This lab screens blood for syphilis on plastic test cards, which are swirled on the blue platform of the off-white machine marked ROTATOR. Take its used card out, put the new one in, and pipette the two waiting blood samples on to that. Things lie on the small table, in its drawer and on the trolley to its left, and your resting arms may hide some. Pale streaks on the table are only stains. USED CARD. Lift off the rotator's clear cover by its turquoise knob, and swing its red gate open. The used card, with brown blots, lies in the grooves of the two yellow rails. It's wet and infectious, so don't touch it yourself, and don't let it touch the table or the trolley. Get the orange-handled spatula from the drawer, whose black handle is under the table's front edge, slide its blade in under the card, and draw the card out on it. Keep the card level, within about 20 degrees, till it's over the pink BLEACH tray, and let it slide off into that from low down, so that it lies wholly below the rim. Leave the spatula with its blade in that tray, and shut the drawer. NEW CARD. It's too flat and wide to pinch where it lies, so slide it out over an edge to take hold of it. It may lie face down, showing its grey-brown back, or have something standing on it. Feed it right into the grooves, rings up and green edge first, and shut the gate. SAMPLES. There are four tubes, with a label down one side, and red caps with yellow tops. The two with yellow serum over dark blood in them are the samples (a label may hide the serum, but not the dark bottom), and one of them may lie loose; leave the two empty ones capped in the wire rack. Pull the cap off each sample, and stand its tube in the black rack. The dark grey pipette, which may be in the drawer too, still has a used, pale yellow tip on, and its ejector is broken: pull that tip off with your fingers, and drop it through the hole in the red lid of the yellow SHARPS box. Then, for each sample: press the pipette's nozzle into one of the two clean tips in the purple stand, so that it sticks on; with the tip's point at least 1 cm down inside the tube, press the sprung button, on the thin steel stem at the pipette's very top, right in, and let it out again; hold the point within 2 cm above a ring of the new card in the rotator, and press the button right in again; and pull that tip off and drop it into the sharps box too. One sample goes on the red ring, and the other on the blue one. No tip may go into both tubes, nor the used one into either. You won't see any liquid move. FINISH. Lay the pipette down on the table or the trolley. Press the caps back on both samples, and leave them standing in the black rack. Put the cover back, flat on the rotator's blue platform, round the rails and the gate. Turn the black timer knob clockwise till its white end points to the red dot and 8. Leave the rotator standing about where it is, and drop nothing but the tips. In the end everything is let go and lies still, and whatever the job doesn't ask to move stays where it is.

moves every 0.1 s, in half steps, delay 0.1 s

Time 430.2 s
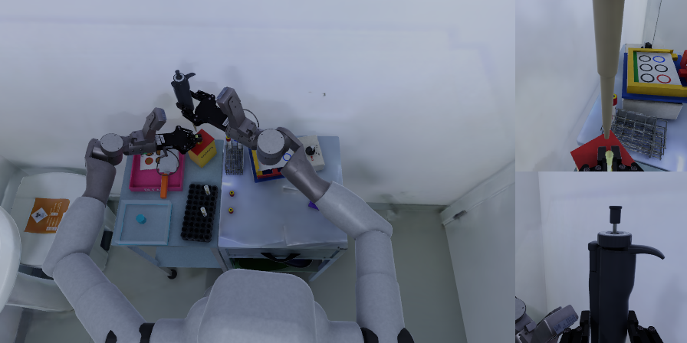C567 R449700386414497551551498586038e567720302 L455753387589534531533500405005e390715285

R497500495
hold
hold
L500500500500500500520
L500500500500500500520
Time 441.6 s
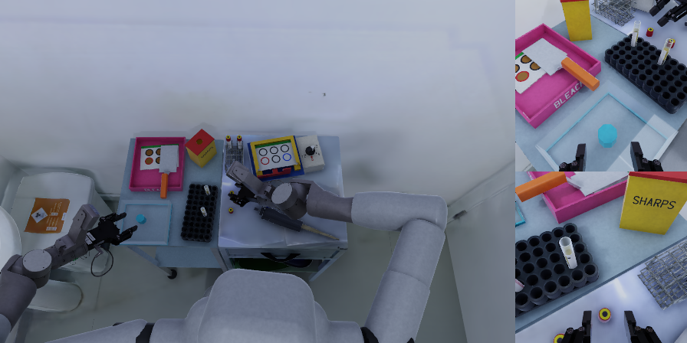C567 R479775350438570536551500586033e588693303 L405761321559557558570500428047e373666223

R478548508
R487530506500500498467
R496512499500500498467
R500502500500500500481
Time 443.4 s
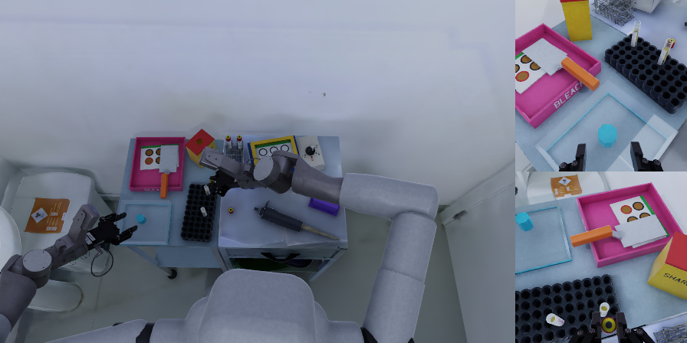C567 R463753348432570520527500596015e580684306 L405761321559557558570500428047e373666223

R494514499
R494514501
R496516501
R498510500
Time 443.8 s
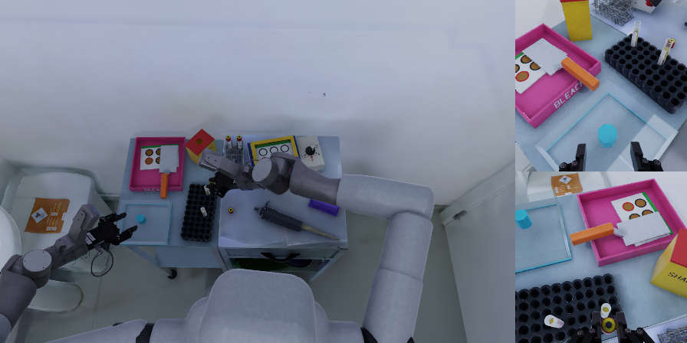C567 R462756348432570519527500596015e579686307 L405761321559557558570500428047e373666223

hold
hold
hold
R487506506
R476512508
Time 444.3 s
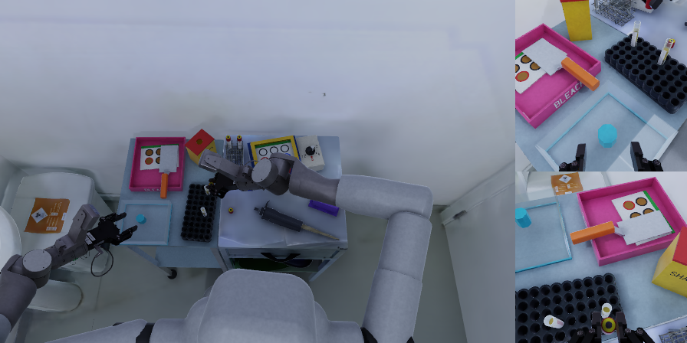C567 R462757349432571519527500596015e578687307 L405761321559557558570500428047e373666223

R472516507
R474518507
R485518503
R496518499
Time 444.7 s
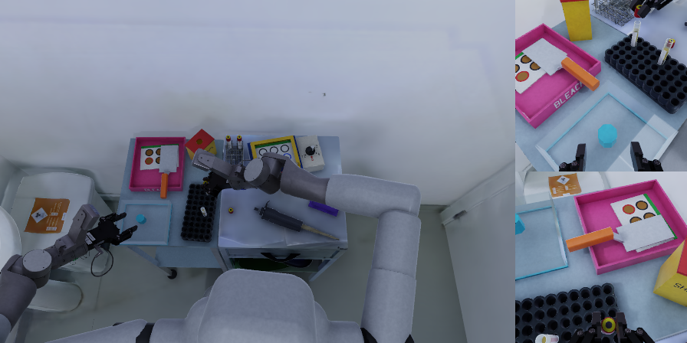C567 R457760350432570519527500596015e573689308 L405761321559557558570500428047e373666223

R500518500
R500518498
R498512498
R498508498
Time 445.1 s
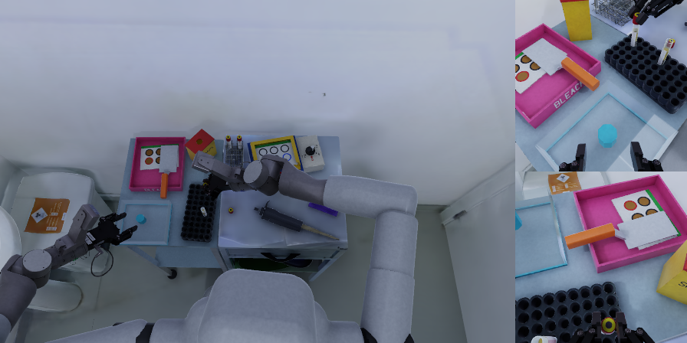C567 R457763350432570519527500596015e572690309 L405761321559557558570500428047e373666223

R500508498
R503514496498500498490
R505518497
R507520497499500496490
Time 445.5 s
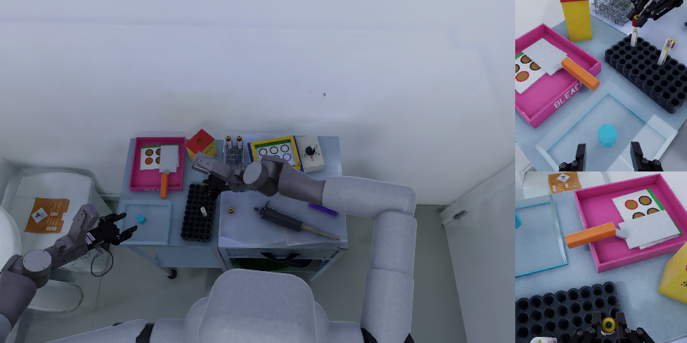C567 R456764350431570519527500596015e572691309 L405761321559557558570500428047e373666223

R507520497
R505516497
R509522496497500495490
R509522496
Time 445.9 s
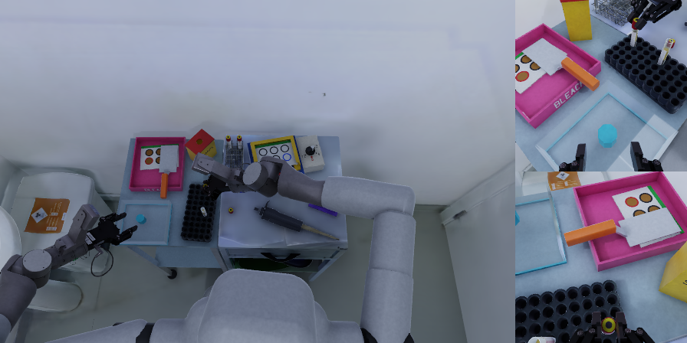C567 R456766350432571519527500596015e572692309 L405761321559557558570500428047e373666223

R509520496e502514498
R511520494e504514499
R511520494
R511520494
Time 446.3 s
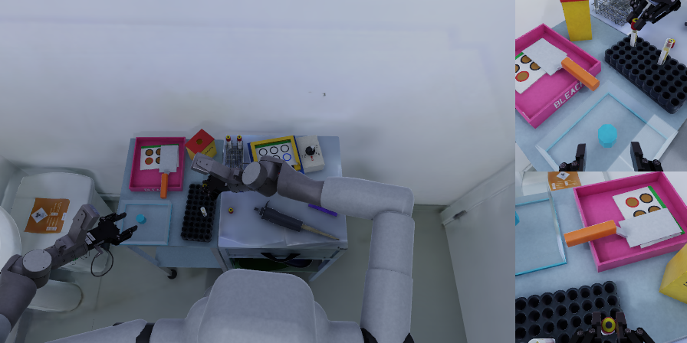C567 R456766350432571519527500596015e571693309 L405761321559557558570500428047e373666223

R511520494
R511520494
R511520494
R511520494
R509514496498500498490
R507508497
R505504497500500500490
R502498498
R502500498500500500518
R502500498500502500518
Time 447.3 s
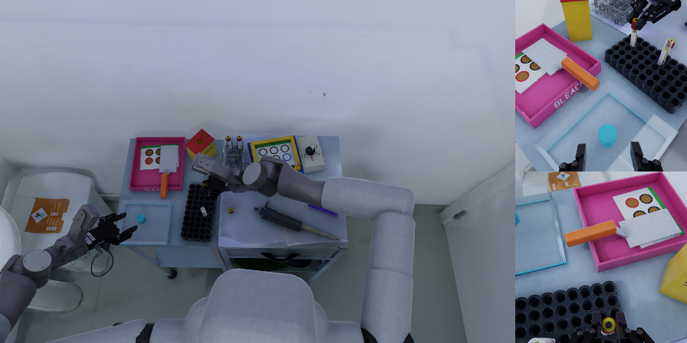C567 R456766350432570519527500596016e572693309 L405761321559557558570500428047e373666223

R502502498500500500514
hold
hold
hold
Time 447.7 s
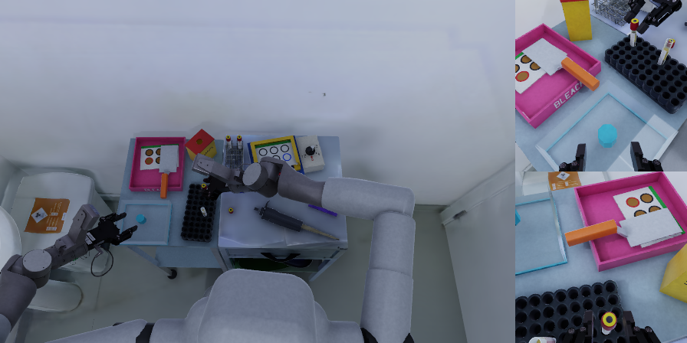C567 R456766350432571519527500596031e572693309 L405761321559557558570500428047e373666223

hold
R513476496
R526452493
R536456484501512504500
R543476476505522507500
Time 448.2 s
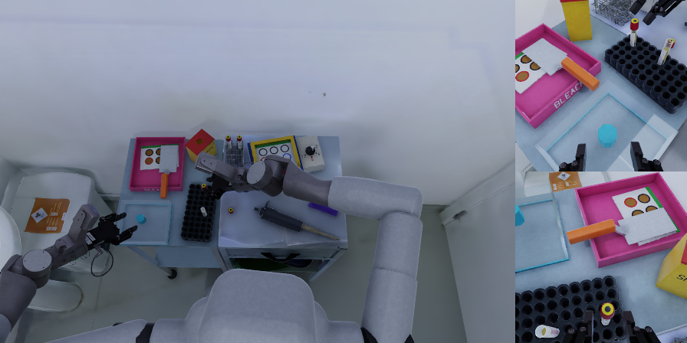C567 R460761349432570521529500596031e577691307 L405761321559557558570500428047e373666223

R547510456504526509500
R544524449504530511500e561558469
R543534443500530510500e551568467
R539532444502530511500
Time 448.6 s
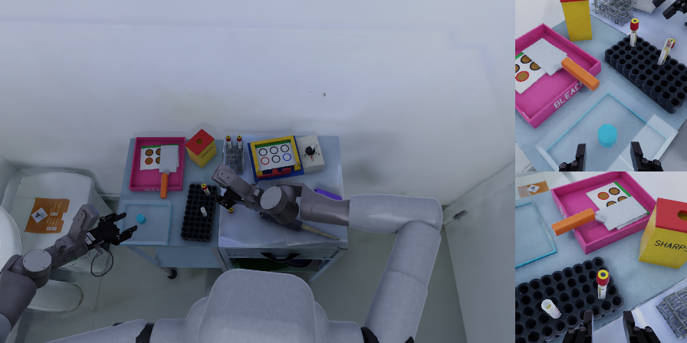C567 R470762343435565539549497587031e588697302 L405761321559557558570500428047e373666223

R523522464501518506500
R519522465499514506500
R525516474503518507500
R523522464499516504500
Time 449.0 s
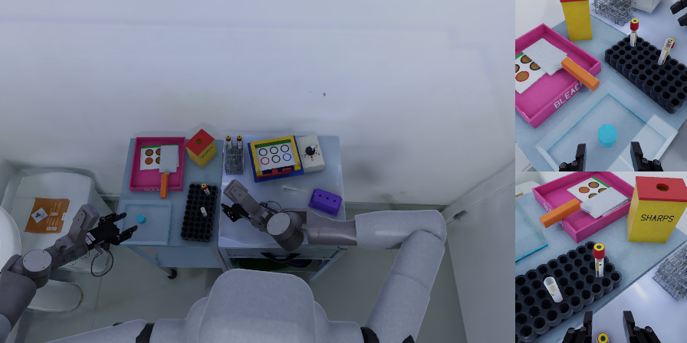C567 R476766337438560551563499577031e593706298 L405761321559557558570500428047e373666223

R517514475499512504500
R505516485501506504500
R501520494500504502500
R500520498500504500500
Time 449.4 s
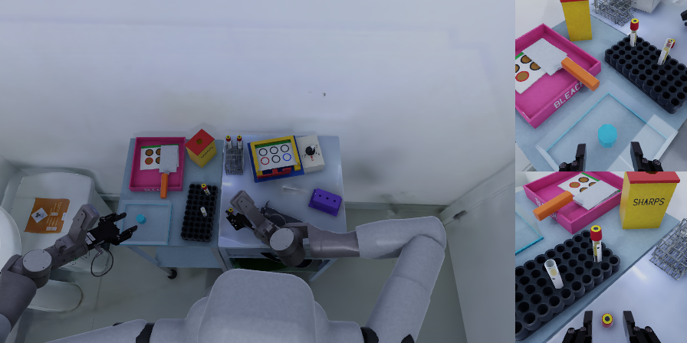C567 R479769333441558556569500572031e595710296 L405761321559557558570500428047e373666223

R498516500
R498516498500502500500
R498516500500504502500
R498514500
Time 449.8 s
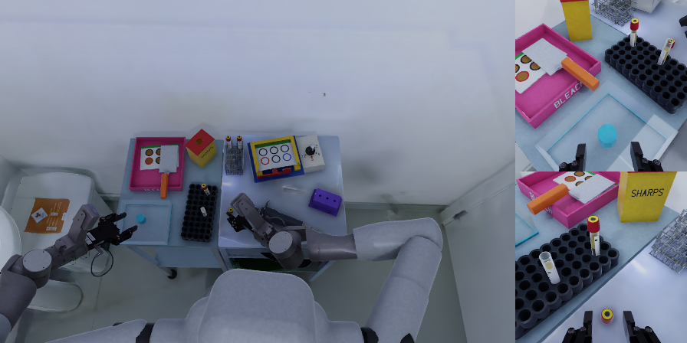C567 R479773334442557558571500570031e594712295 L405761321559557558570500428047e373666223

R498510498
R498504500e499510496
Re499510496
hold
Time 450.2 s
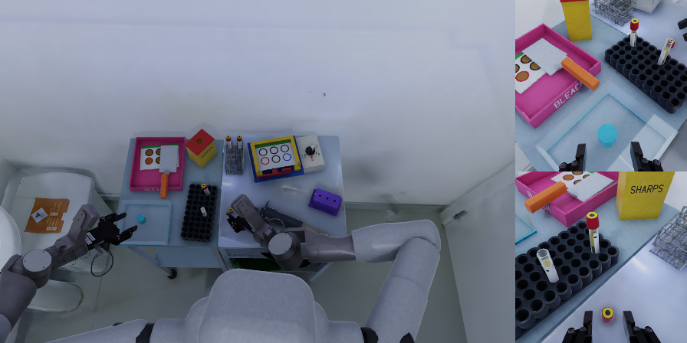C567 R479774333442557559572500570031e593714295 L405761321559557558570500428047e373666223

hold
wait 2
R494516509
R489534516
R483540515
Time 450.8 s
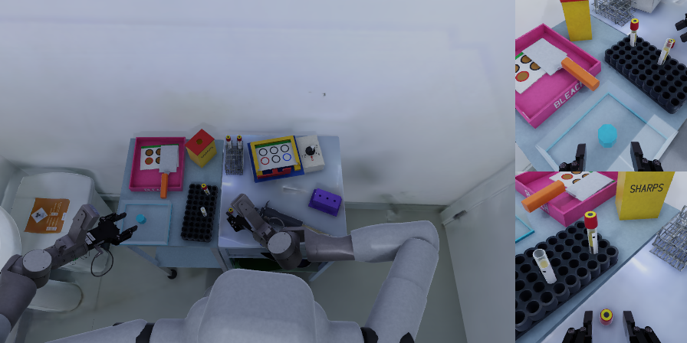C567 R478776335443557559572500570031e593715295 L405761321559557558570500428047e373666223

R479540514
R486522508500500500469
R494508499500500500469
R496500497500500500482
